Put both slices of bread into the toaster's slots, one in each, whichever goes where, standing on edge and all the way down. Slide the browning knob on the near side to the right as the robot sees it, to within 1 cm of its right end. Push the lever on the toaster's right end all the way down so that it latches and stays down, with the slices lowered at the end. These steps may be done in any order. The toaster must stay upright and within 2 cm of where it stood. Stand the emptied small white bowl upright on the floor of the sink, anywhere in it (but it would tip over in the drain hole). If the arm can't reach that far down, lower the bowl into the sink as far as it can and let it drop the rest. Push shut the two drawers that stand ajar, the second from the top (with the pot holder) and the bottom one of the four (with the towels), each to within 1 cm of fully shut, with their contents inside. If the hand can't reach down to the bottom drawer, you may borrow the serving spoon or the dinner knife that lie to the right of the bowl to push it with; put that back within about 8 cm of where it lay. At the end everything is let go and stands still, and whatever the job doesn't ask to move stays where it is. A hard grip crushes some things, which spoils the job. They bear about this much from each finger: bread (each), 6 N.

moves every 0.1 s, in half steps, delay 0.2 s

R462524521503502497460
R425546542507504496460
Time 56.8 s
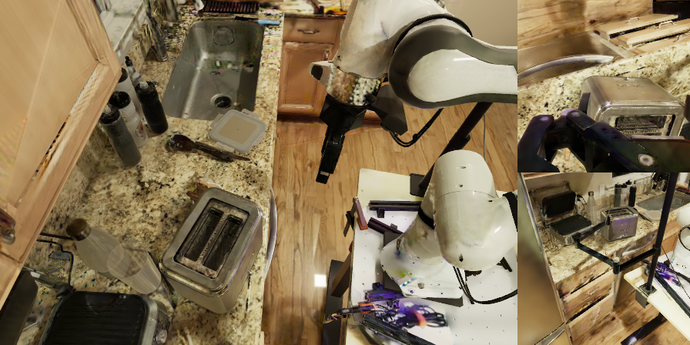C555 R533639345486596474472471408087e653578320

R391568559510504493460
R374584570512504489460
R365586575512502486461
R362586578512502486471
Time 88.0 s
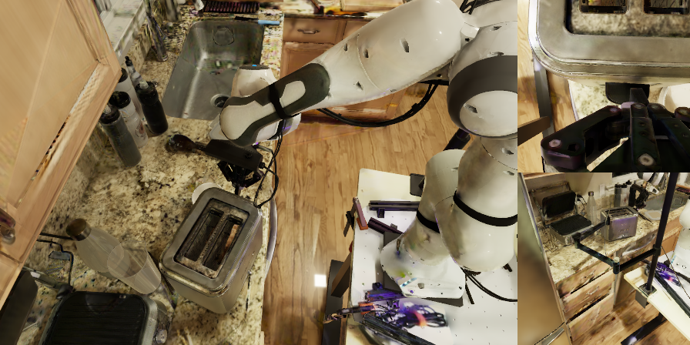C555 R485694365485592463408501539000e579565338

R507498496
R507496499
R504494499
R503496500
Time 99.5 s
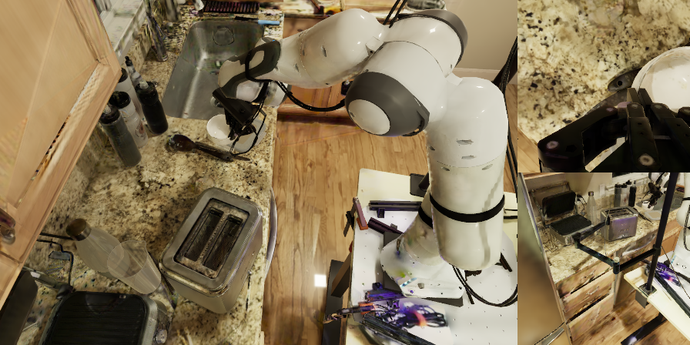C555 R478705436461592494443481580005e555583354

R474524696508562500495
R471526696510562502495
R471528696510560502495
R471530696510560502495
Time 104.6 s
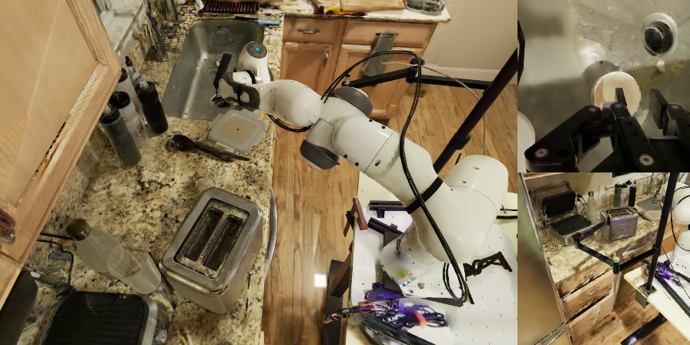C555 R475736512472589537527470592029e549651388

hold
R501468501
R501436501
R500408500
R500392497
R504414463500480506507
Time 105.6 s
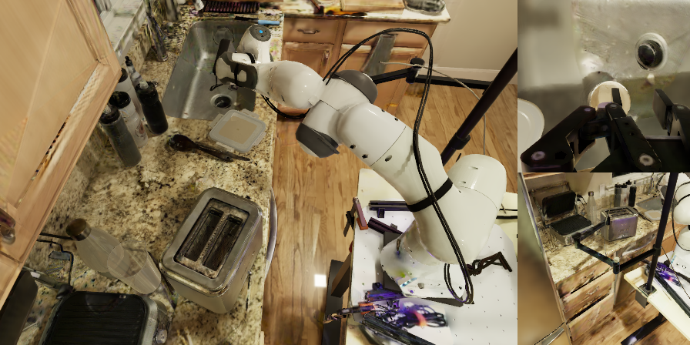C555 R472718507461586533516470594036e546631384

R529482378528448512500
R533478388538450503500
R536472401545450499500
R539470415551448491500
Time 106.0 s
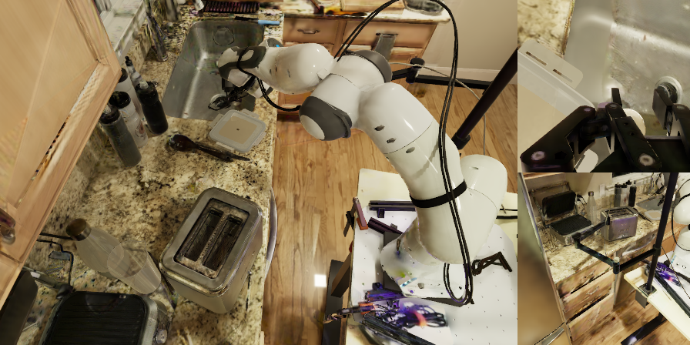C555 R468718488445579528491461592037e547614379

R541472427556446487500
R541476438560442480500
R542480445563440477500
R542486451568436470500
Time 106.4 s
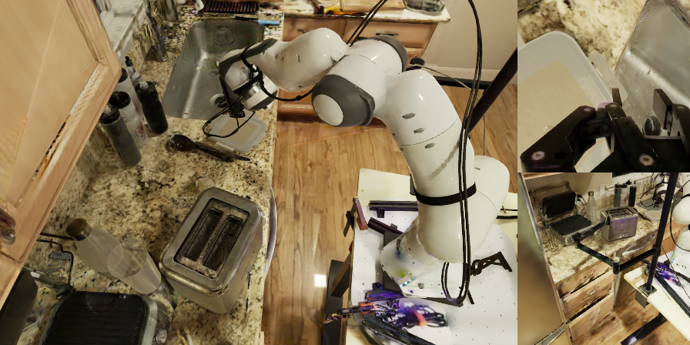C555 R467716469439574528463442573037e551602375

R539488453571432467500
R534492455575430463500
R532494455577428462500
R531494457575428461500
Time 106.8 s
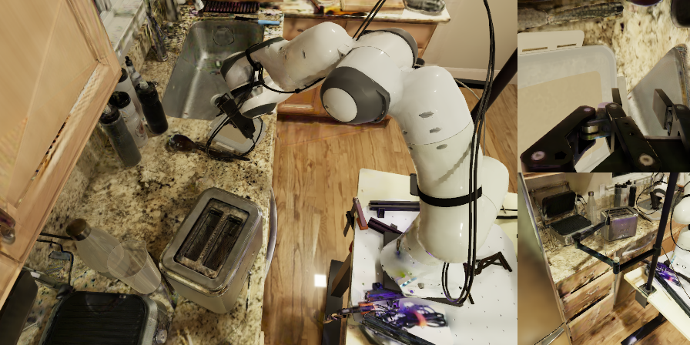C555 R466716453437573528431431522037e551595368

R531494460574428459500
R530492464572426460500
R528492466572424460500
R528490469572422463500
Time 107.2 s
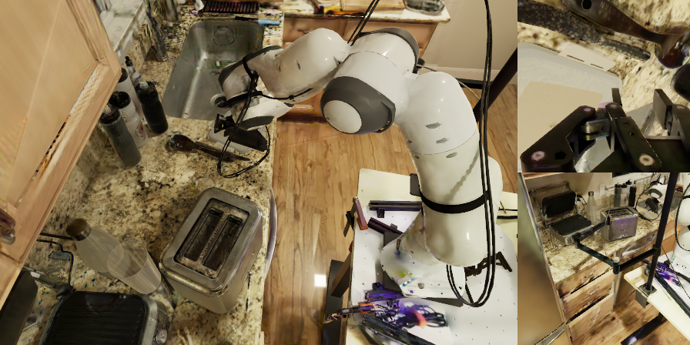C555 R466717440439575527421445473037e549592360

R525488468571422465500
R522484468569420469500
R520482468568416470500
R517480495547444481500
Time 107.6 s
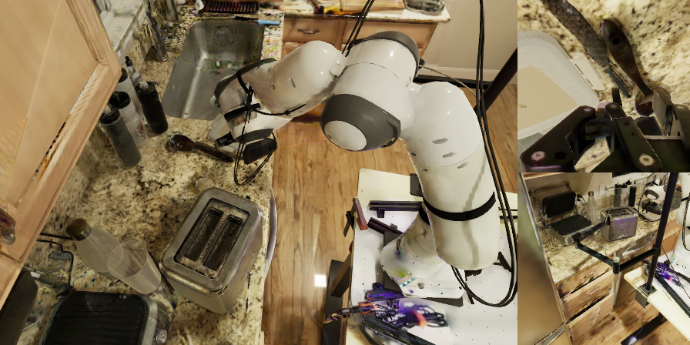C555 R467719427442577525438478425037e546589351

R515476522530472491500
R514474544518492499500
R511474556513500502500
R509476560510504505500
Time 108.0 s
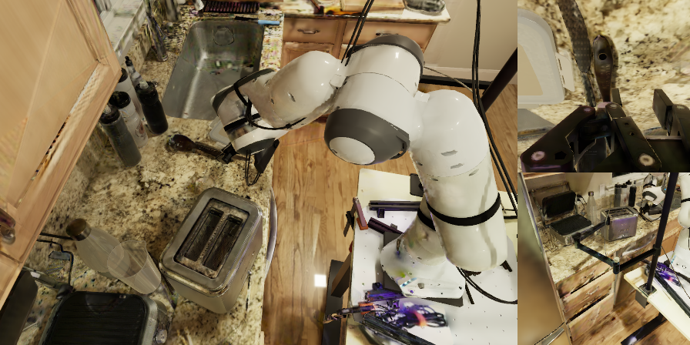C555 R468719419443579523459497409037e546587345

R506476557508506506500
R502478547507506505500
R497484532506506503500
R492492518
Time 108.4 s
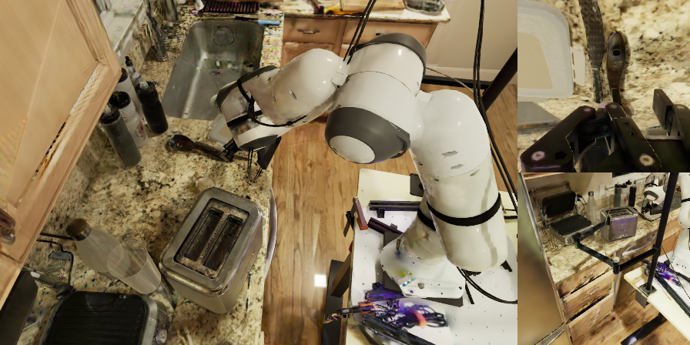C555 R470717424442577526459499409037e547587345

R491500508
R494504505
R498508504
R500508503
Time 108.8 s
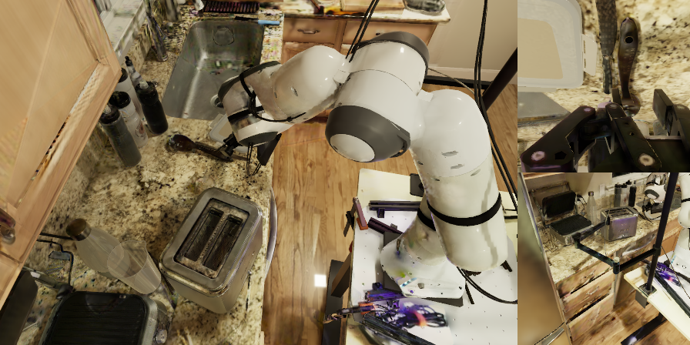C555 R469715426441576527458500409037e547587345

R503510503
R503510503
R501508501
R500506500
hold
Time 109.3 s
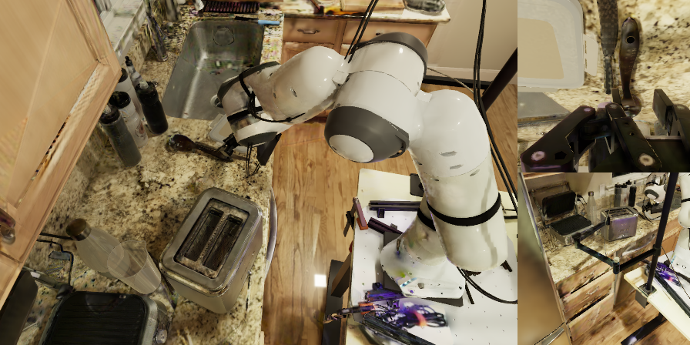C555 R469716426442577528457500410037e546587345

hold
hold
hold
hold
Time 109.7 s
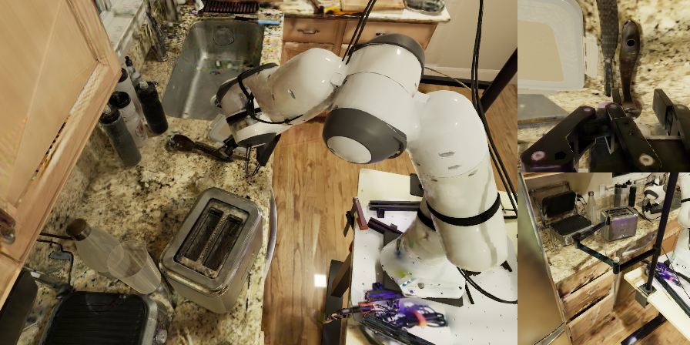C555 R469716426442577528457501410037e545588346

R493520507
R484542512
R481560515
R478570515
R481568512
R485558511
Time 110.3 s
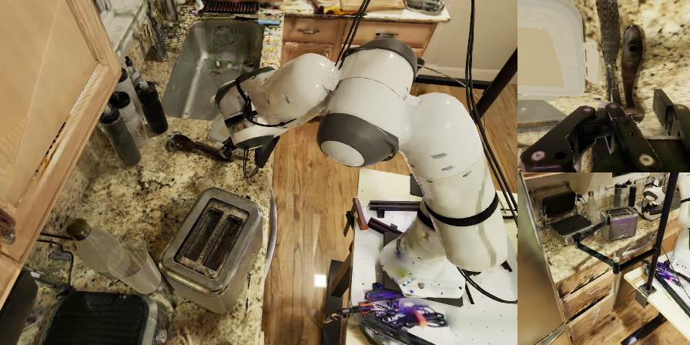C555 R468722427443577529456500410037e543592346

R490544509
R491530508
R493516510501496504500
R494504508501494504500
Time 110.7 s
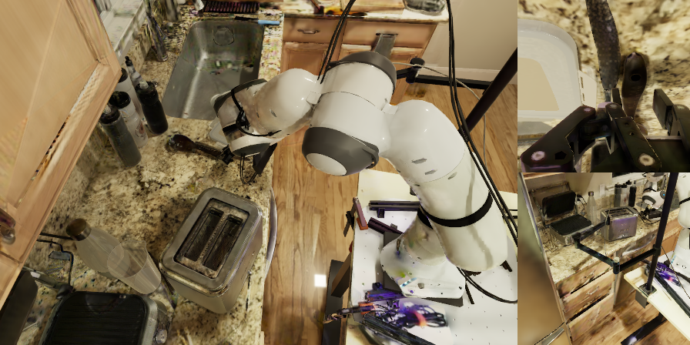C555 R467730428444578528456500410037e538597347

R494498508501494504500
R494496505
R496496504
R497498503
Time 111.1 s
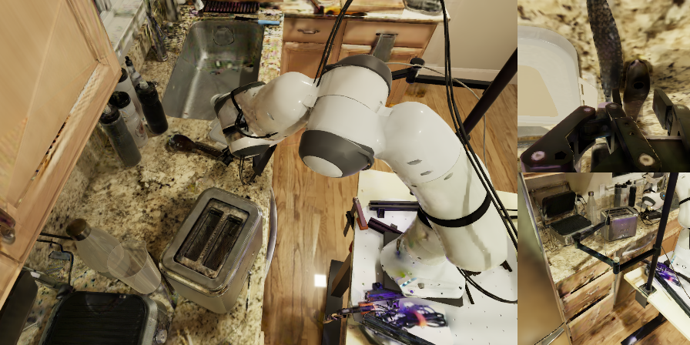C555 R467731428443577528456501410037e537599347

hold
hold
hold
R502502496
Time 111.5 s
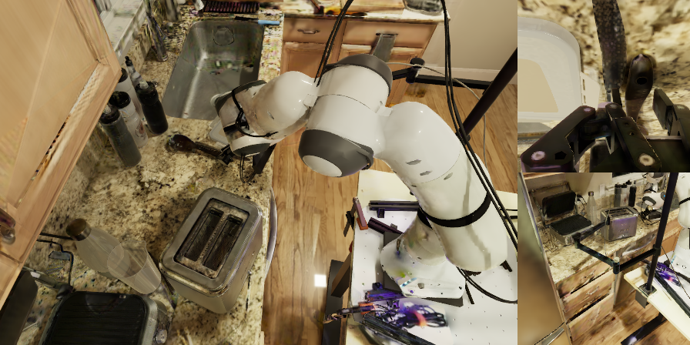C555 R466731429442576528458500409037e538599348

R502500496
R502500496
R502500496
R502500496
R502500496499500499463
R502500496499500499463
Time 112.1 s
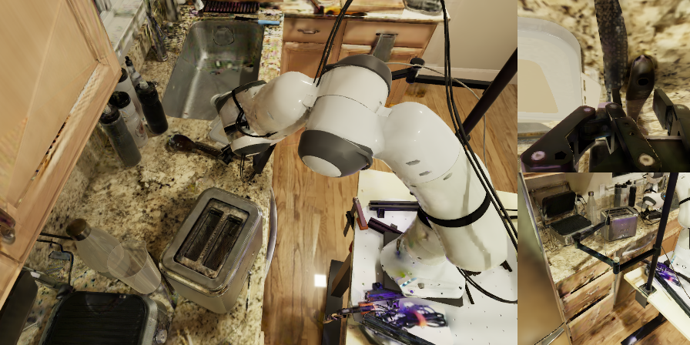C555 R466731429441576527458500409037e537599348

R502500496499500499465
R502500496499500499475
R502500496499500499477
R502500496499500499477
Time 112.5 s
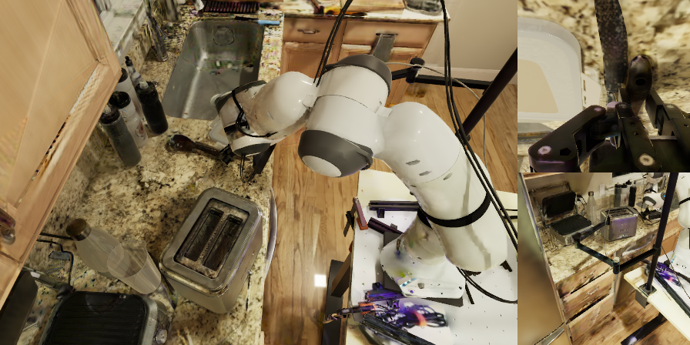C555 R466731429441576527458500409022e537599348

R502500496499500499477
R502500496
R502500496
R502500496
R502500496
R505480493
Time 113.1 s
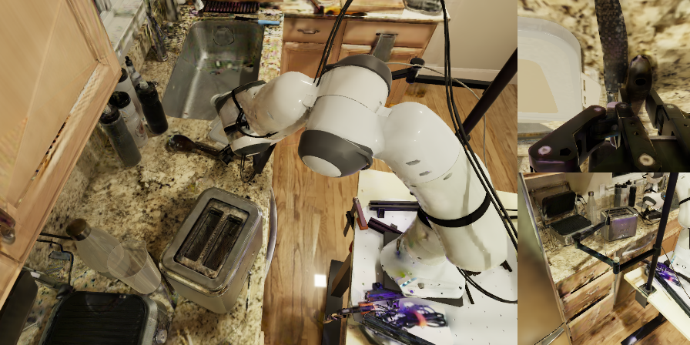C555 R466731429442577527458500409022e538599347

R507458493
R510440493
R509422495
R550418478498480491490
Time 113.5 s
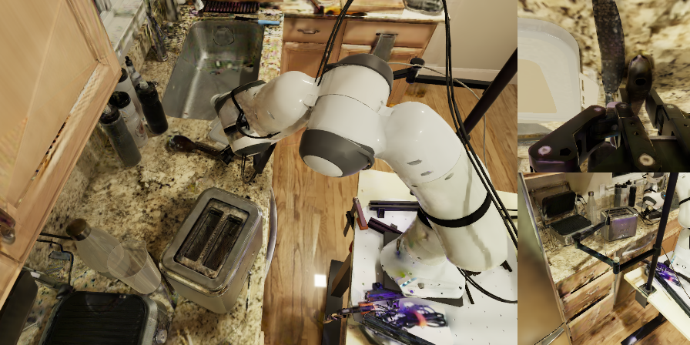C555 R467729428443578526458500409022e539596347

R594422460494458481490
R630426446491442473490
R647424435487436471490
R653420424484432471490
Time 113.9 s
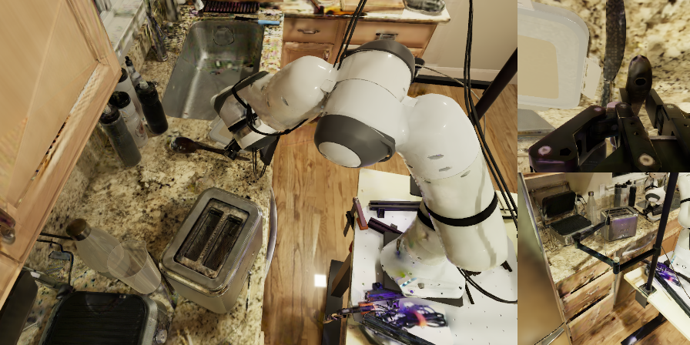C555 R476721425449584517475504403022e547587346

R656418418483432470490
R656416413481432468490
R655416411483432467490
R649416408486432467490
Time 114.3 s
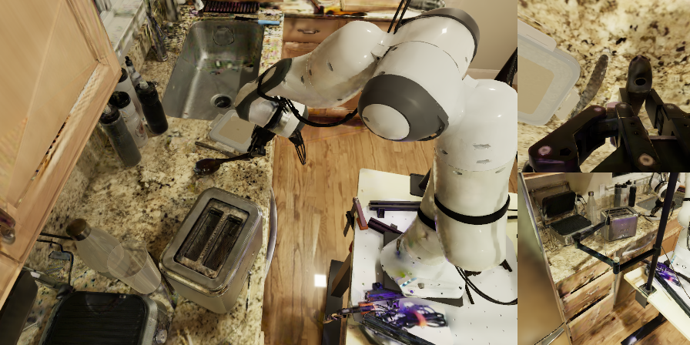C555 R503713413470595491518497402022e567573346

R642418409487434468490
R634424403491434470490
R626428400495434472490
R595450379502436476490
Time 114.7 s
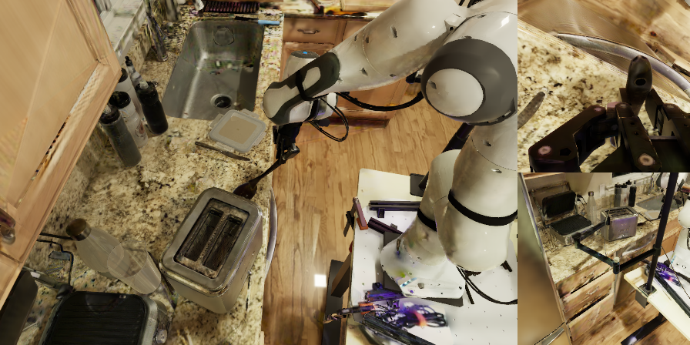C555 R524705401495598480548484414022e584566343

R564470360506438480490
R526502345518444487490
R502528343529450490490
R485548348537458499490
